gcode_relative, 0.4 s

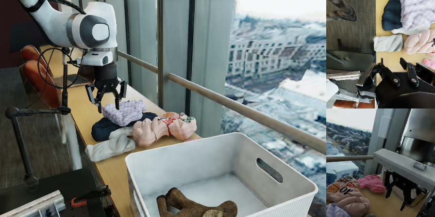R 416 379 194, -1 -1 -100, 99 16 -1, 60. Camera 295 -420 527, 35 85 -39, 92 -38 0

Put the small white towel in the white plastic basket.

G91 G1 X-1.0 Y14.7 Z-58.1 A0.0 B0.1 C0.6 S59.8
